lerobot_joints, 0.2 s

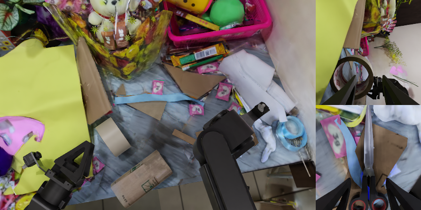R joints -44 -9 16 -44 -5 -71 77, 552 -144 30, 11 -19 -98, -81 -59 2, 57. L joints 10 -3 13 72 87 -14 -43, 517 197 85, 85 -52 4, -10 -9 99, 42. Camera 420 27 642, 34 1 -94, 1 -100 -1
{"right_j1.pos": -44.3, "right_j2.pos": -9.0, "right_j3.pos": 16.0, "right_j4.pos": -43.5, "right_j5.pos": -5.1, "right_j6.pos": -71.1, "right_j7.pos": 76.9, "right_grip.pos": 57, "left_j1.pos": 10.0, "left_j2.pos": -2.6, "left_j3.pos": 12.9, "left_j4.pos": 72.4, "left_j5.pos": 86.7, "left_j6.pos": -13.9, "left_j7.pos": -43.3, "left_grip.pos": 42}

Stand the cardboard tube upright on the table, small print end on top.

{"right_j1.pos": -45.1, "right_j2.pos": -7.7, "right_j3.pos": 18.5, "right_j4.pos": -47.3, "right_j5.pos": 0.8, "right_j6.pos": -70.5, "right_j7.pos": 86.1, "right_grip.pos": 58, "left_j1.pos": 10.0, "left_j2.pos": -2.6, "left_j3.pos": 12.9, "left_j4.pos": 72.4, "left_j5.pos": 86.7, "left_j6.pos": -13.9, "left_j7.pos": -43.3, "left_grip.pos": 42}
